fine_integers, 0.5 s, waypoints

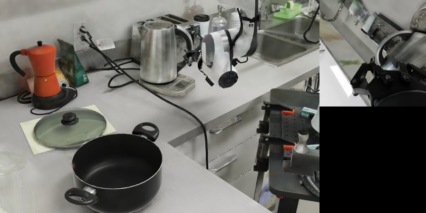R 500 -351 191, 48 -87 -1, 67 38 -64, 62. Camera 276 1111 751, 21 -84 -50, -97 -24 0
49965,-35073,19110,3216,17271,-13449,6170

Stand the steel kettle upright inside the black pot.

54037,-42458,19155,3279,17278,-13532,4866
